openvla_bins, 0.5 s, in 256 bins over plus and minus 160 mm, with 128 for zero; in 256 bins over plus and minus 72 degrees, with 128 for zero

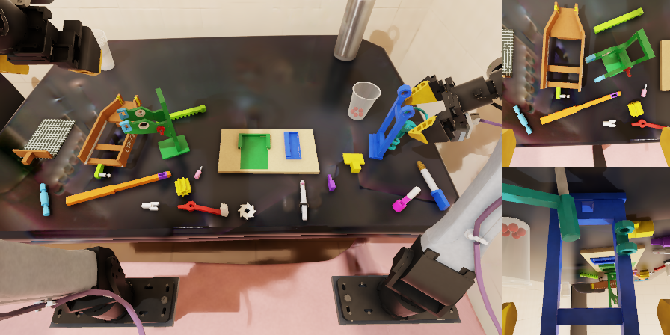R 362 -114 604, -69 27 68, -23 80 -55, 93. L -285 -148 395, 0 15 99, 100 1 0, 93. Camera 547, 0 -57 -82

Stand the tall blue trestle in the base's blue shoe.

105 141 147 126 126 128 255 128 128 128 128 128 128 255
